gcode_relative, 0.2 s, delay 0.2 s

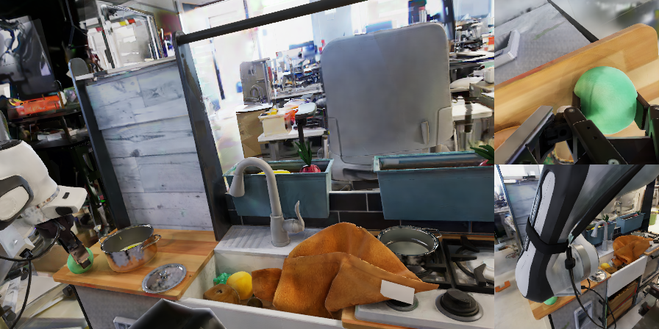R 619 356 34, 27 15 -95, 31 92 24, 52. Camera 171 -366 420, 86 41 -30, 37 -91 -18

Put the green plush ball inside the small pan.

G91 G1 X-5.5 Y-3.2 Z23.3 A0.0 B0.0 C0.0 S10.9
